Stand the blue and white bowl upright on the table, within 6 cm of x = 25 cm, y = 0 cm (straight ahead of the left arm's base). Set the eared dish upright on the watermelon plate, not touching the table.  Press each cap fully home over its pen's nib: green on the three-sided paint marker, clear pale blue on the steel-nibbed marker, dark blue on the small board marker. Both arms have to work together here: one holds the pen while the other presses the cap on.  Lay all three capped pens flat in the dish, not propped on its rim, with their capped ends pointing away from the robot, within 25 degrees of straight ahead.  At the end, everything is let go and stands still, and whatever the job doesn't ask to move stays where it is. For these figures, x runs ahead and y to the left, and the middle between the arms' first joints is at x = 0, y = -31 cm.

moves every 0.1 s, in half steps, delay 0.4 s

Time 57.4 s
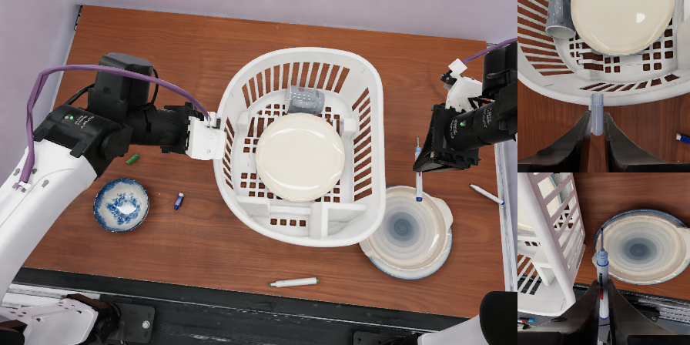C575 R577650288478597512597523490010 L485646302575564517486541410014

R418458416505464528492 L564434437540532494490
R416456417505464528492 L562436437542532493490
R419462418505466528492 L554440444539530492490
R418468416503464528492 L556446444539530492490
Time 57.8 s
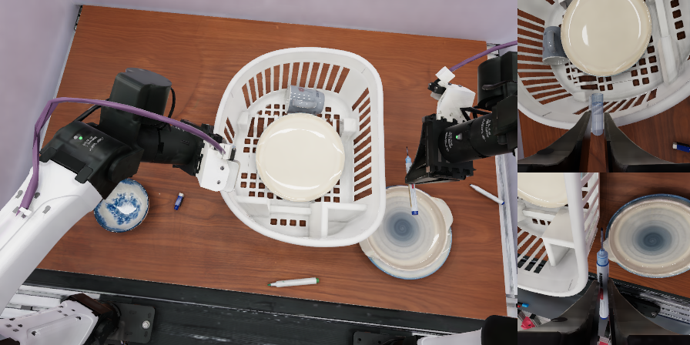C575 R569645280470595511595530502010 L494642291577563509472547417014

R420474414503464528492 L556448444539530490490
R424478416503466528492 L557450448539528490490
R422482414503464528492 L559450447541528485490
R422484414505464530492 L561448449540530484490
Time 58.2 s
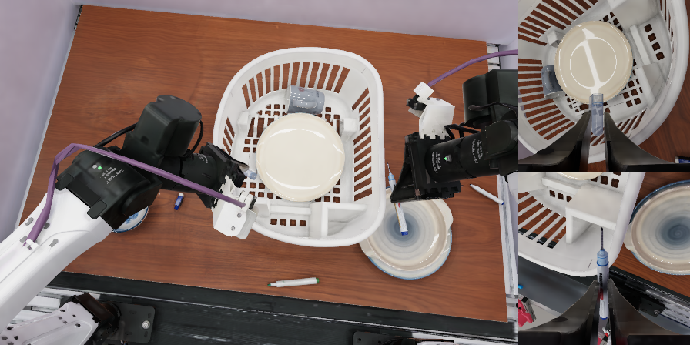C575 R561642272463592509592536514010 L502641281578563501458553426014

R427486419505466528492 L558448455540528482490
R429490419505466530492 L558446459538526480490
R431492425507466529492 L555446468538524478490
R436494427505468528492 L551448472534520478490
